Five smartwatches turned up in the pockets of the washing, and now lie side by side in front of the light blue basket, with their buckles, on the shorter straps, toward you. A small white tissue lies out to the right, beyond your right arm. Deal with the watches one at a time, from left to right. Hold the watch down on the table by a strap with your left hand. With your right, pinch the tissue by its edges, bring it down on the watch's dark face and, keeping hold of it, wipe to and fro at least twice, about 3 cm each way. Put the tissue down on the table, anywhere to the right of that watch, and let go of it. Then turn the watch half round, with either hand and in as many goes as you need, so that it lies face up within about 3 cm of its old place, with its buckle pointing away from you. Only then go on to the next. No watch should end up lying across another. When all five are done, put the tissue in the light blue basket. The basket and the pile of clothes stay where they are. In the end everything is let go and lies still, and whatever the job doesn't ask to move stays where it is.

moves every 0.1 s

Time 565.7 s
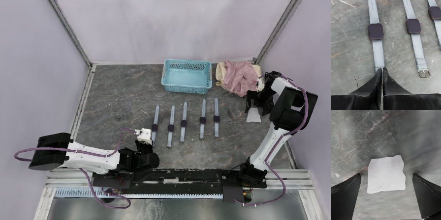C561 R620716369500599511597503477086 L474706320521543588598496479003

R498512492498500502500
R498511493
R498510493
R498510493498500502494
R498510493498500502494
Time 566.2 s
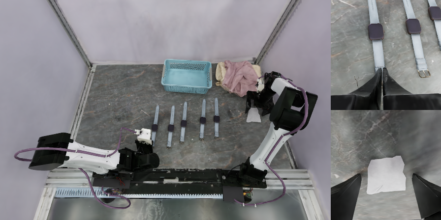C561 R620717369500599511597503477083 L474706320521543588598496479003

R498510493498500501488
R498510493498500501488
R498509493498500501488
R498509494498500501488
R498509494498500501488
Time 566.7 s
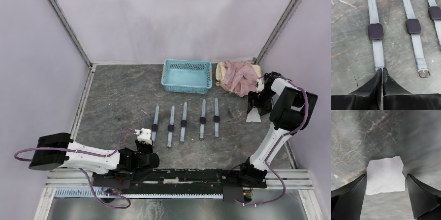C561 R620717369500599511597503478066 L474706320521543588598496479003

R498509494498500501488
R498509494498500502488
R498509494498500502494
R498509494498500502494
R498508493504500500494
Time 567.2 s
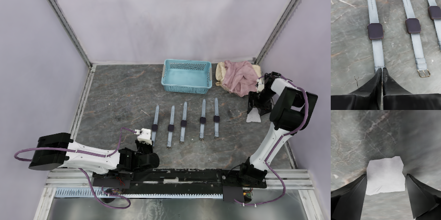C561 R620717369500599511597503478064 L474706320521544587598495479003

R498508493511500498504
R498508493516500497500
R498508494518500497500
R498508493518500497500
R498508493518500497500
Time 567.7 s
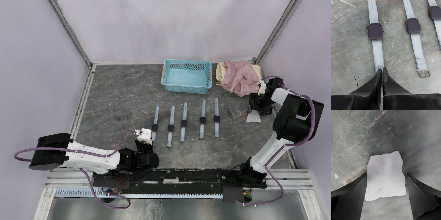C561 R620716369506593536598502478065 L474706320521544587598495479003

R498508493514500498500
R498508493510500499500
R499499496503499500500
R500491498498499501500
R500480497496500501500
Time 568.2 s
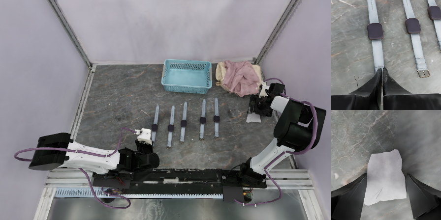C561 R620715368508588547598503479065 L474706320521544587598495479003

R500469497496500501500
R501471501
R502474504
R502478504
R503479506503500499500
